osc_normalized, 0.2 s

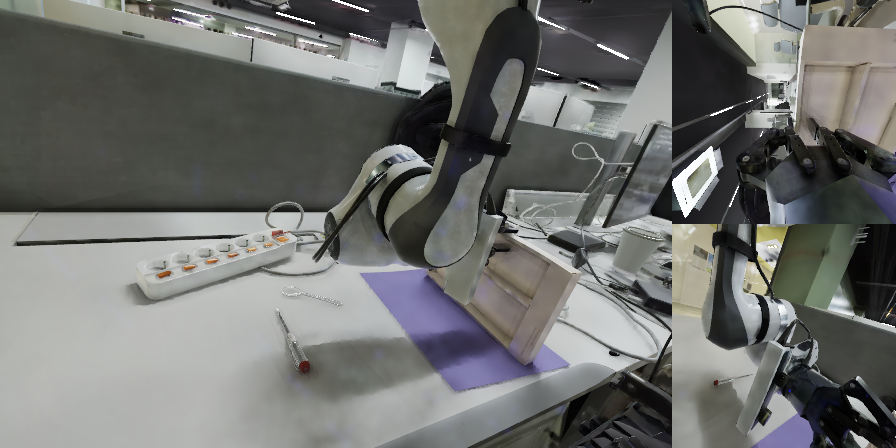R 407 -229 176, -10 -99 0, 0 0 -100, 33. Camera 77 324 361, 80 -48 -36, -45 -88 18

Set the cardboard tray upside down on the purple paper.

[-0.002, 0.000, 0.000, -0.001, -0.008, 0.004, -0.47]
